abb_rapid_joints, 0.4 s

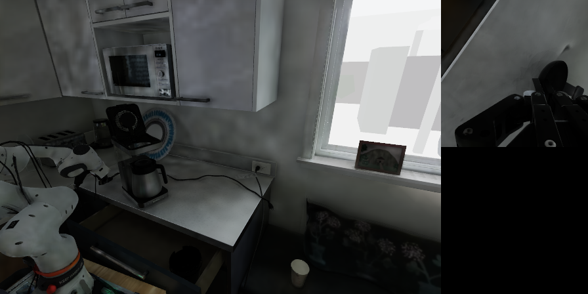R joints -65 -60 104 -129 107 143 25, 510 364 227, 48 29 -82, 67 48 57, 6. Camera -299 -721 885, 86 35 -37, 37 -93 -2
MoveAbsJ [-65.0,-59.8,103.7,-129.0,107.1,142.8,25.3], vmax, fine, tool0;
g_MoveTo 5.9;

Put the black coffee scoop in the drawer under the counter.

MoveAbsJ [-48.5,-52.0,87.4,-143.6,94.9,137.2,21.4], vmax, fine, tool0;
g_MoveTo 0.2;
